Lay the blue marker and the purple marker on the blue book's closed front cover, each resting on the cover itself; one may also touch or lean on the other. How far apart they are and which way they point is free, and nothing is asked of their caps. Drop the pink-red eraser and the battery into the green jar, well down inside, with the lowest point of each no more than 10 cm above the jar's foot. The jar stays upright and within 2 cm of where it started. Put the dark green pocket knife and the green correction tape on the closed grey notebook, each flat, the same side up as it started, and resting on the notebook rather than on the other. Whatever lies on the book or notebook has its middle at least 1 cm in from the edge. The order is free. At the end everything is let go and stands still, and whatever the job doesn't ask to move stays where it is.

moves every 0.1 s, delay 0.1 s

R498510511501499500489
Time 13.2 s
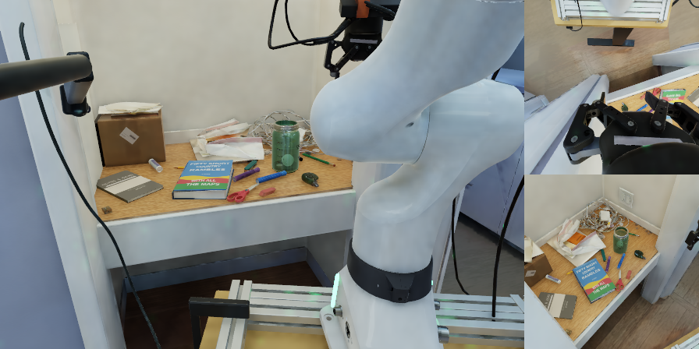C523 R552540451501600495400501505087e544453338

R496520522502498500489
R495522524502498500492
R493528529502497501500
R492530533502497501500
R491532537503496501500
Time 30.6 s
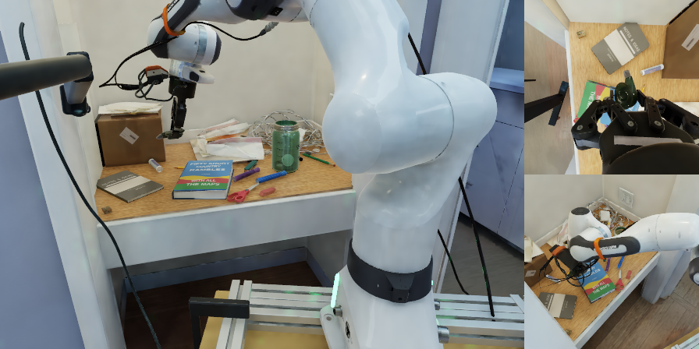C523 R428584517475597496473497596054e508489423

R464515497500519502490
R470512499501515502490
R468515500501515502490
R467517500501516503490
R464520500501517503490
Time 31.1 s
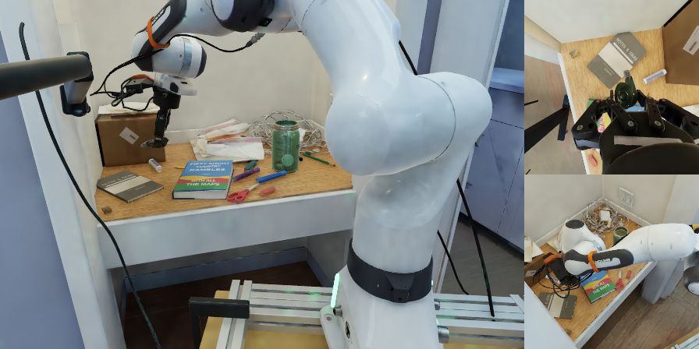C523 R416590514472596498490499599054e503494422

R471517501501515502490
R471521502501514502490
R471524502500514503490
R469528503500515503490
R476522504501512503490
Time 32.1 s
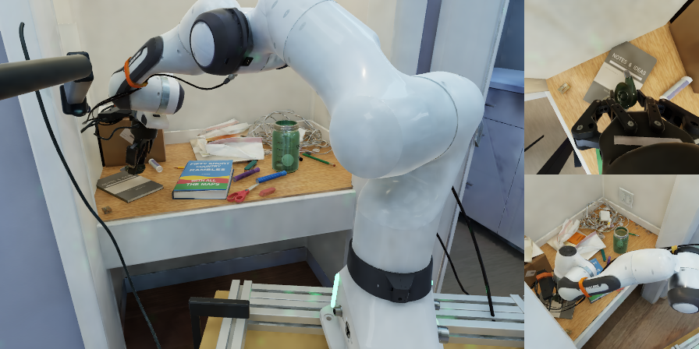C523 R398611511467594503513502599054e493510422

R493513507502505501490
R494506507502505501490
R495504507502505501490
R496503506502504501490
R497503506502504501490
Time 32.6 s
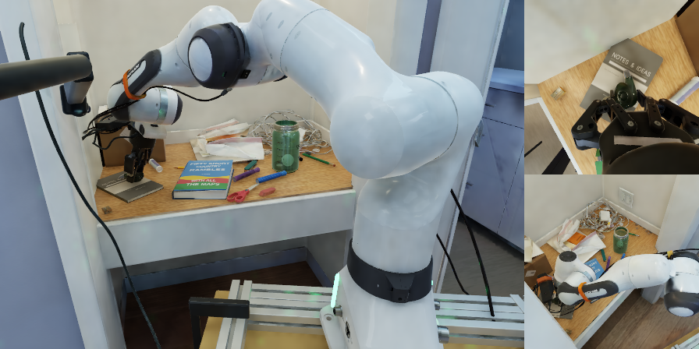C523 R397616511467594503515502599054e492516423

R497504506502504501490
R497504506502504501490
R497503505502504501490
R498502505502504501490
R498499505502503501490
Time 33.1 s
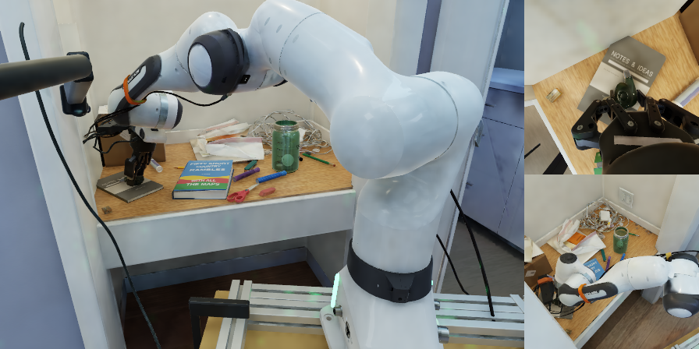C523 R397618511467594503515502599054e492518423

R498499504502503500490
R498499504502503500490
R498499504502503500490
R499499504501503500490
R499499504501503500490
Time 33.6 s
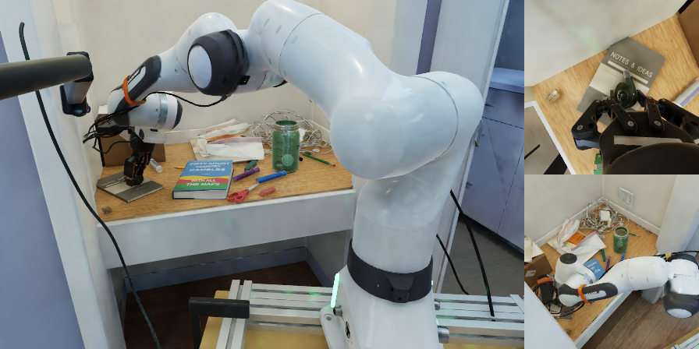C523 R396618512467594504516502599054e492518423

R500499503
R500499502
R501499501
hold
hold
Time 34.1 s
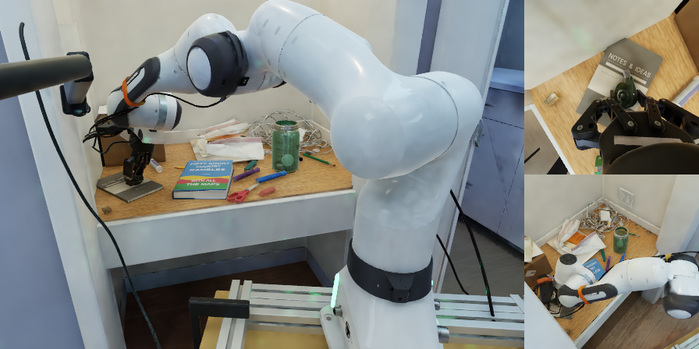C523 R396618513467594506518501598054e491518423

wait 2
R501499500500500500514
R501499500500500500514
R501499500500500500514
R501499499500500500508
hold
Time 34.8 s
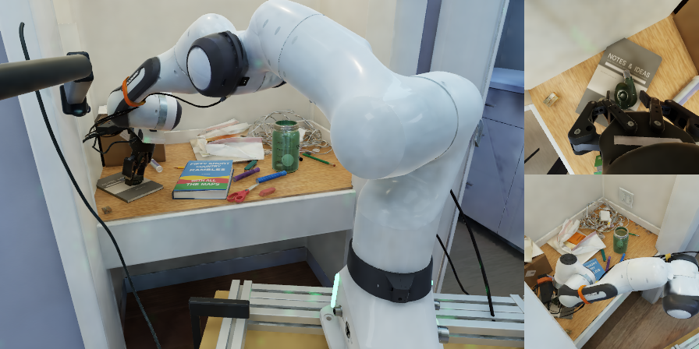C523 R396618513466594506519500598068e491518423

hold
hold
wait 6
R500498499
hold
hold
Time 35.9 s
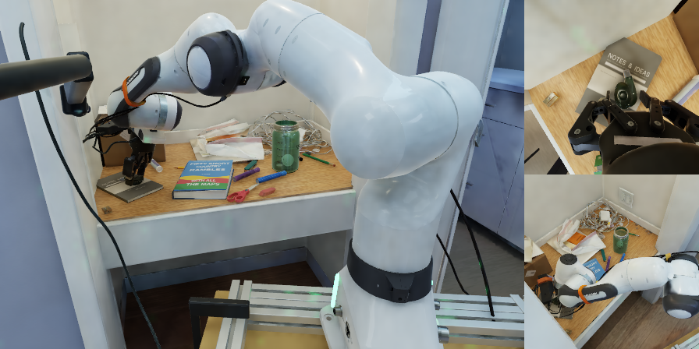C523 R396618513466594506519500598068e491518423

hold
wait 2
R506485501501497499500
R512470503503494498500
R524464507506489495500
R536464509508485493500
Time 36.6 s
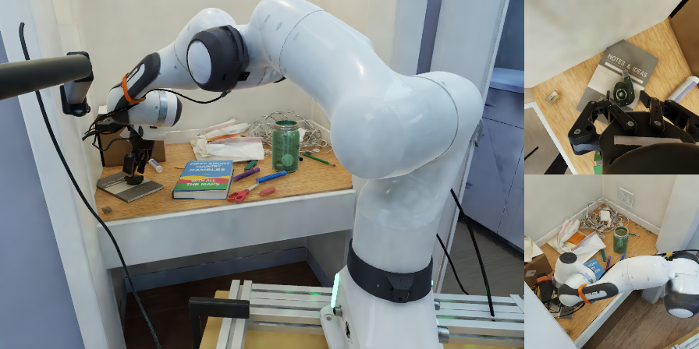C523 R397613514468594508515497599068e492513422

R538473508507486493500
R544482508507484492500
R547488509508482491500
R539493507507485492500
R540495509508484492500
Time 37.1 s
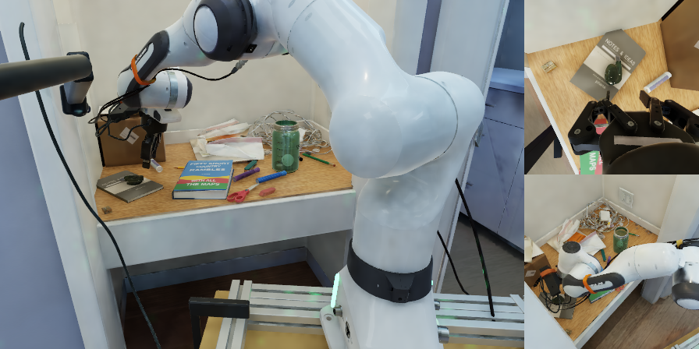C523 R411605518475596512496487599068e497502421

R542495510509482491500
R534496509508485493500
R538495510508484492500
R541495512508482491500
R534495510506485492500
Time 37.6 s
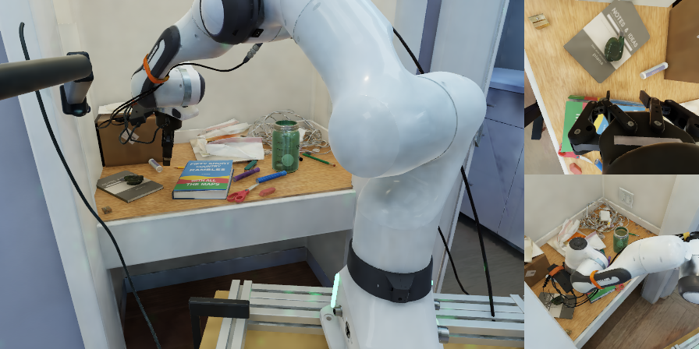C523 R424604521482597517476479595068e500495421

R538495512506484492500
R540494514507482491500
R533495512506484492500
R537494512507483491500
R539494513507482490500
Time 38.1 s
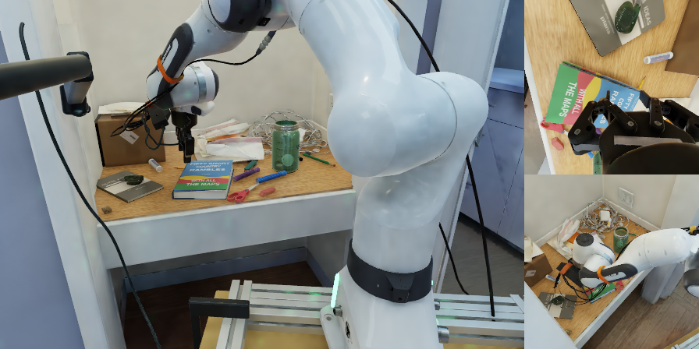C523 R437603524489597521458476588068e503491421

R532494511506485492500
R536494513505484491500
R540493514506482489500
R533494513505484491500
R536494514505483490500
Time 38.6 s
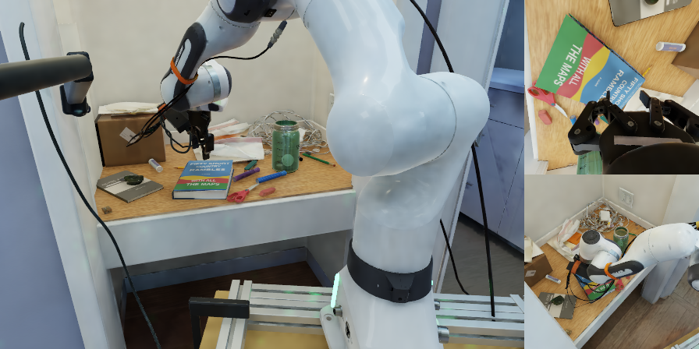C523 R450602528496597526440477577068e506487420

R539493515505482489500
R532494513504485491500
R535494514504484490500
R538493516505482489500
R532494514504485490500
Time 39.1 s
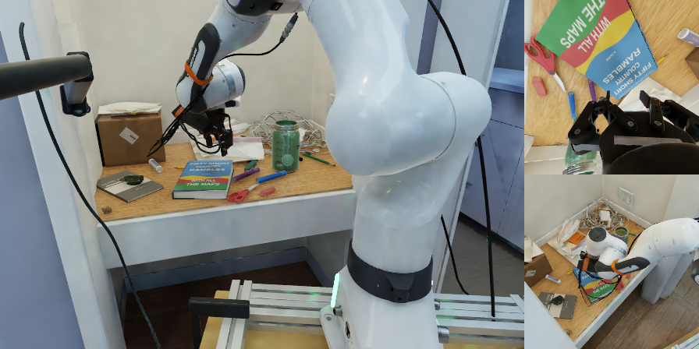C523 R464601532504595531423483561068e510484420

R535495516504484489500
R536495516503483489500
R532495515503485490500
R530497516503486491500
R526498515503488492500
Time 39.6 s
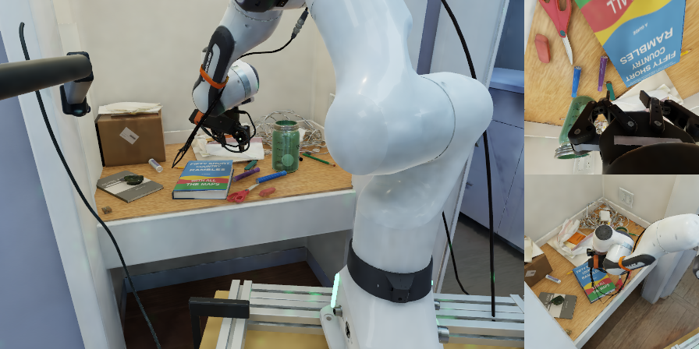C523 R476601535509593535413491548068e512483420

R522499514502489492500
R519499514502490493500
R514498513502492495500
R511500513502493496500
R509501513501494497500
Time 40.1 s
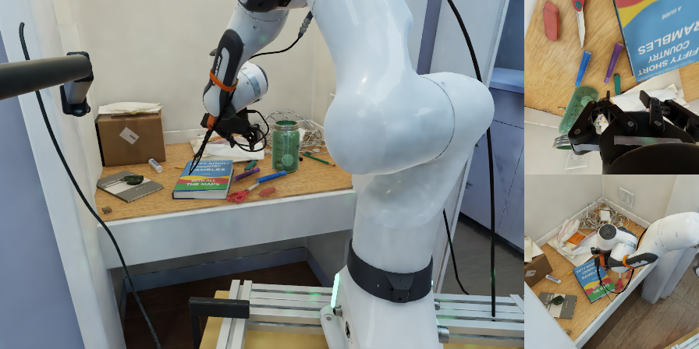C523 R483601538513592537408497539068e513482421

R508503513501495497500
R508504515502495497500
R508506515502495497500
R507506515502495497500
R505505515502496497500
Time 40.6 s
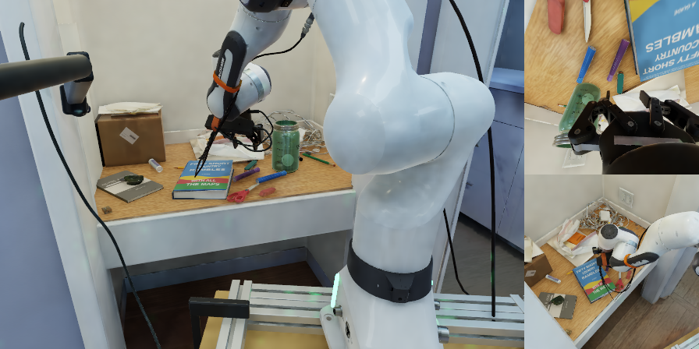C523 R486602538514592538407499536068e514483421

R503504514501496498500
R502502514501497498500
R501502514502497499500
R501502514502497499500
R500502513
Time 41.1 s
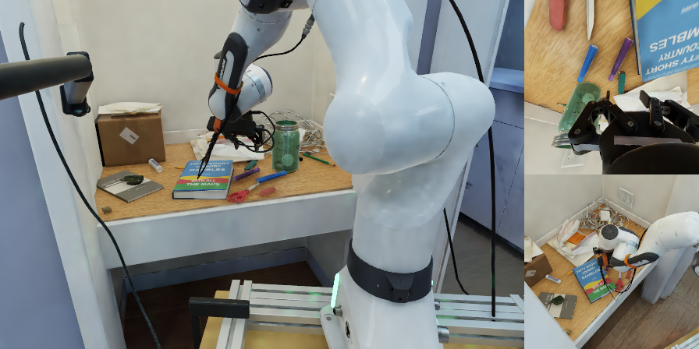C523 R487602539514591538406500535068e514483422

R500502511
R499501508
R499500504
R499499502
hold
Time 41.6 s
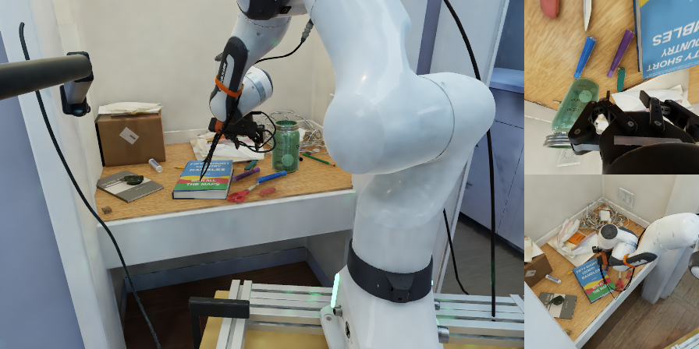C523 R487603542514591540405500533068e514485423

hold
R500500498
R500500498
R500500498
R500500498
R500500498
R500500498
R500500498
R500500498
R500500498
R500500498
R500500498
R500500498
R500500498
R501504500498501500474
R501508502496501501474
R502511505495501501477
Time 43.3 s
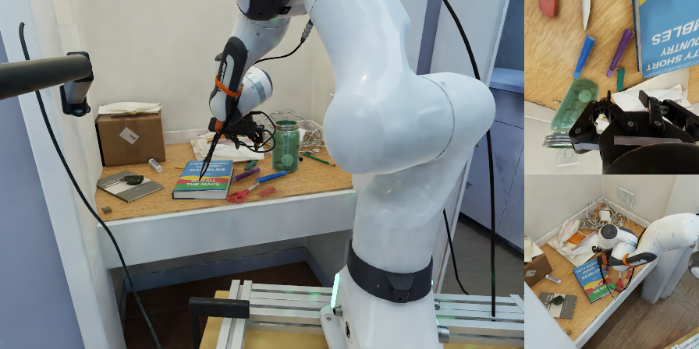C523 R487603542514591539406500533056e514486424

R502514507495500501487
R501515511495500501500
R500517512496500501500
R499517512496500500500
R499517512497500500500
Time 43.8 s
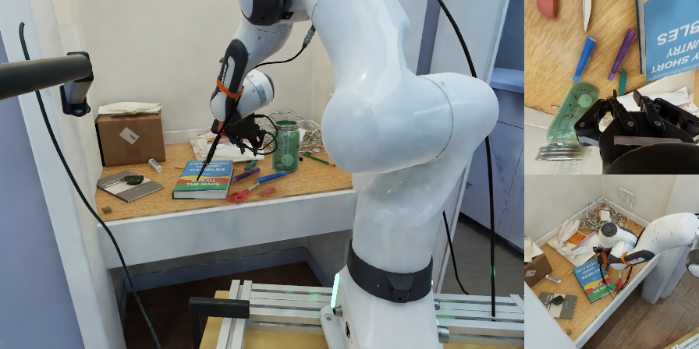C523 R488608543512593535406500534042e515489426

R499517512497500500500
R499517511
R499517511
R499517511497500500500
R499516511
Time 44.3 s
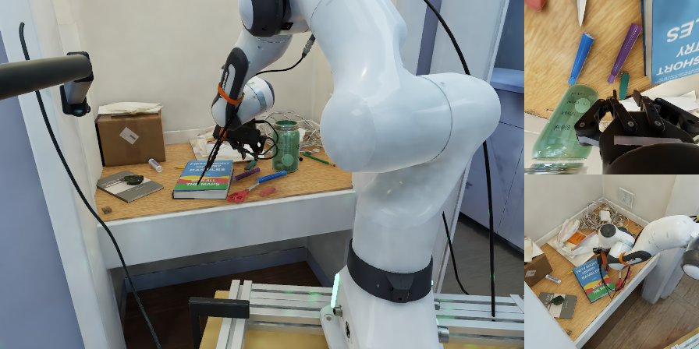C523 R489613545512593534406500534042e515493429

R499515511
R499511510
R499510509
R499510508
R499509507
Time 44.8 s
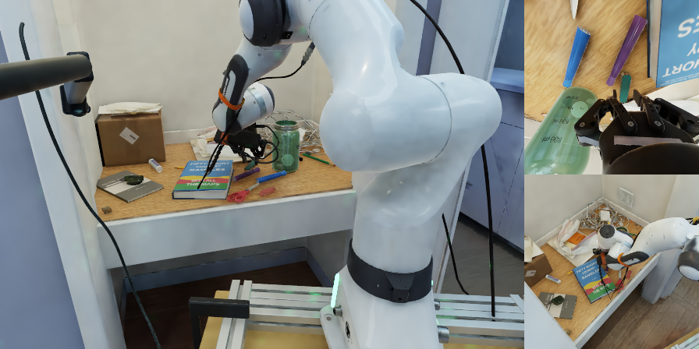C523 R489617547512594533406500534042e515497431

R499509507
R499508506
R499508506
R498507506
R498506506
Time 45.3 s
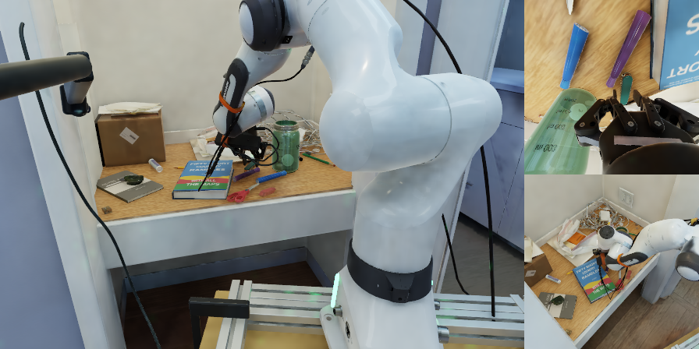C523 R489619548512594533406501534042e515499432

R498505505
R498504505
R499503504
R499502504
R499502504
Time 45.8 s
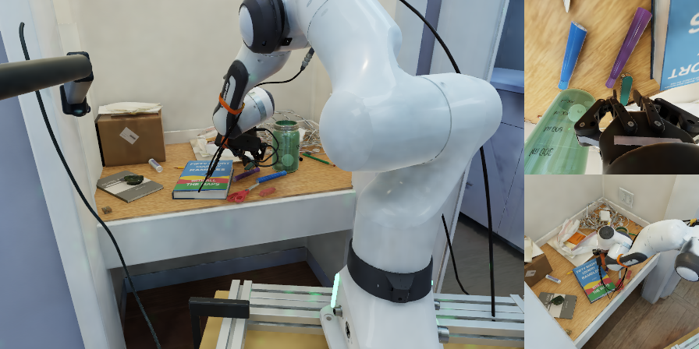C523 R489620548512594533406500534042e515500433

R499502503
R499502503
R499502501
hold
hold
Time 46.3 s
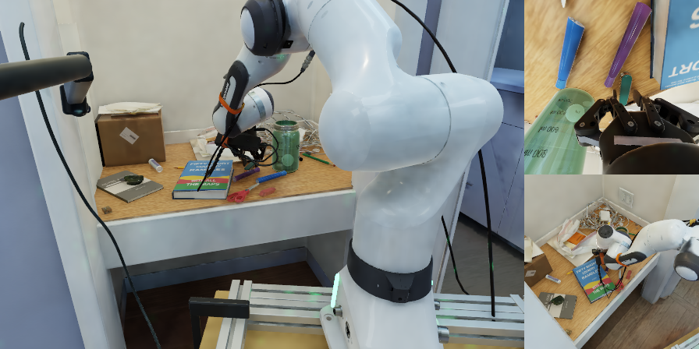C523 R489621549512594532406501534042e516501433

hold
hold
hold
R501499499500500500460
R501499499500500500460
R501499499500500500461
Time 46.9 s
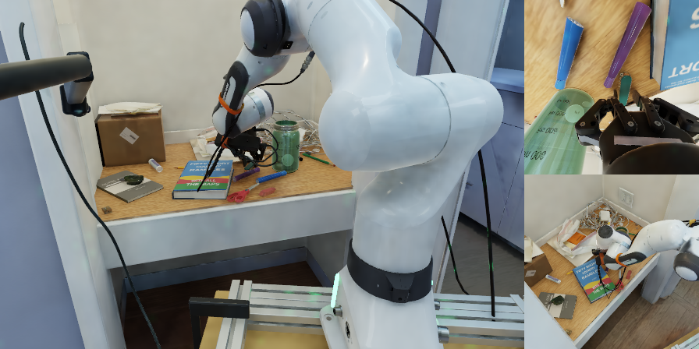C523 R489621549512594532406501534030e516501433

R501499499500500500471
R501499499500500500478
R501499499500500500478
R501499499500500500478
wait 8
R497486495500499500490
R494473491500498500490
R479460481499494500490
R465452470498490500490
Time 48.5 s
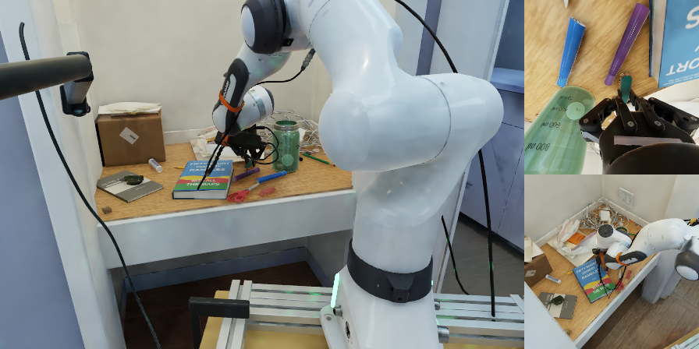C523 R488618549511594532405500532023e516499432

R457459464497487500490
R456469463497486499490
R459479465497486499490
R473489475498490498490
R474493478499490498490
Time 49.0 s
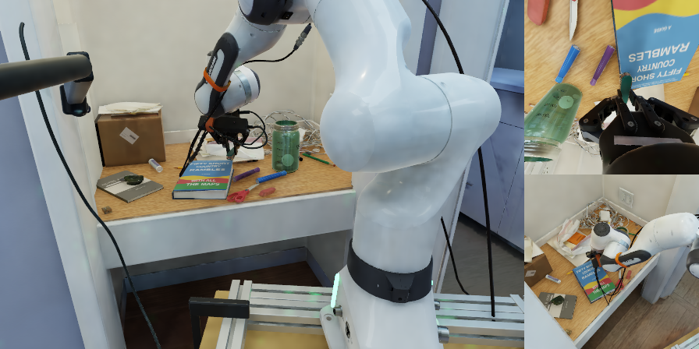C523 R471604538504595530401499516023e515488426

R472495479499489498490
R465494477499487498490
R471494482500490498490
R470494482501489498490
R469493482501488498490
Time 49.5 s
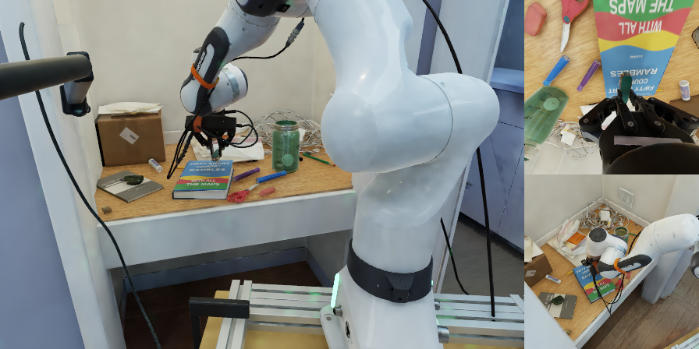C523 R460604531500596529400499504023e513486423

R464493480501487499490
R471494485501490499490
R470494484501489499490
R468494483502488499490
R463494481502487499490
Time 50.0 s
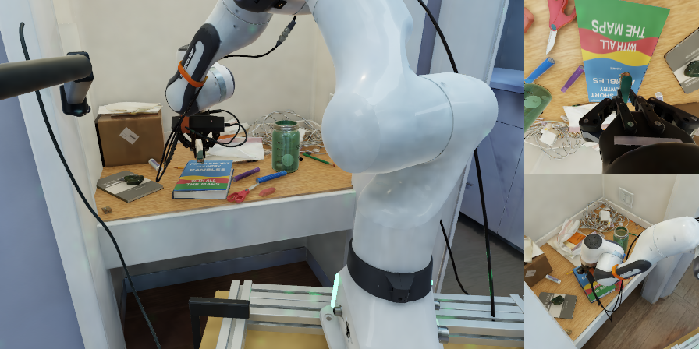C523 R447602523495596528401499488023e511485421

R471494486502490499490
R469494485502489499490
R467494485502488499490
R462493483503487499490
R470494488503490499490
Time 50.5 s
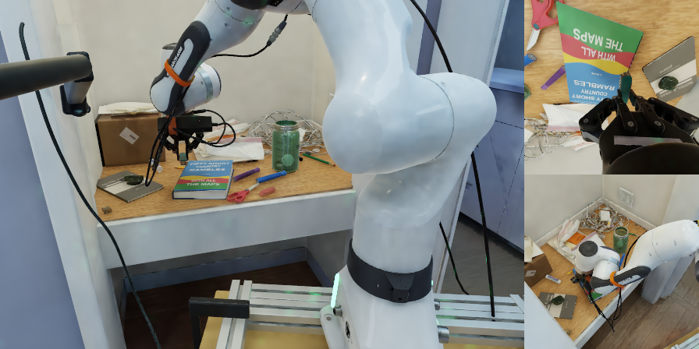C523 R434601515491596526404498472023e509485420

R467493489503490499490
R465493489503489500490
R460493487503487500490
R467495492503490500490
R465497492504490500490
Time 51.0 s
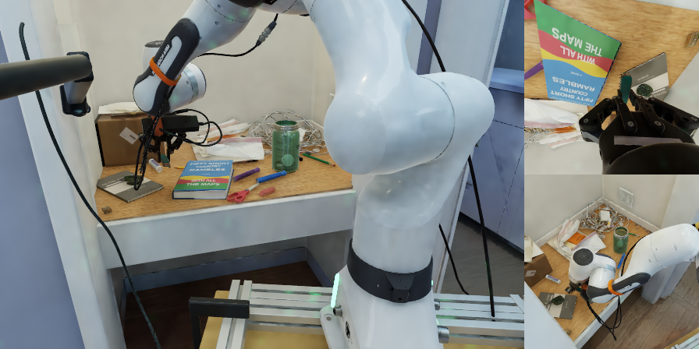C523 R423599507487596525408498460023e506484418

R462500491504489500490
R457502489504487500490
R463504494504490500490
R463512495504490500490
R462519496504490501490
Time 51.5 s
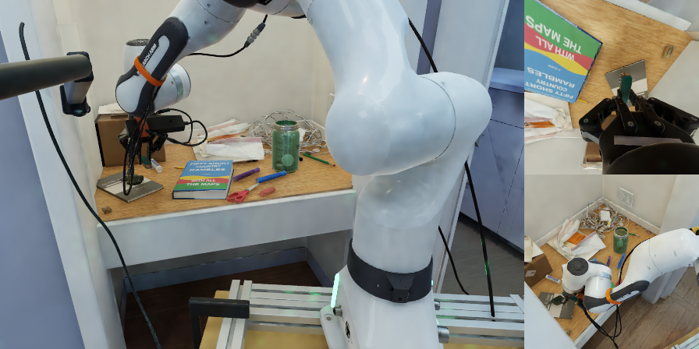C523 R411598499483595524416499446023e503486417

R459524495504489501490
R461529497504491502490
R465531501504493502490
R472529505504495502490
R478526509504496502490
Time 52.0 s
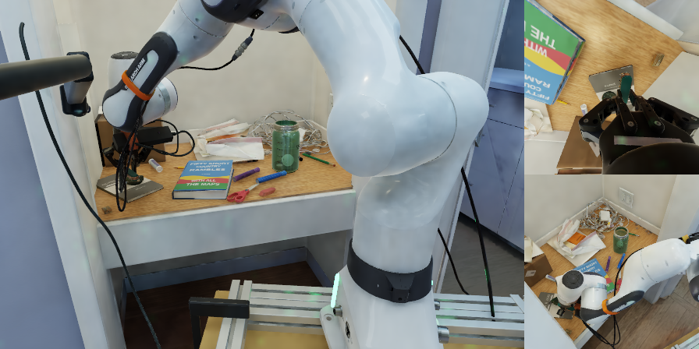C523 R401607493481596523422499437023e498492417

R482522511505497503490
R484519512505498503490
R486517511504499502490
R487515511504500502490
R488513511504500502490
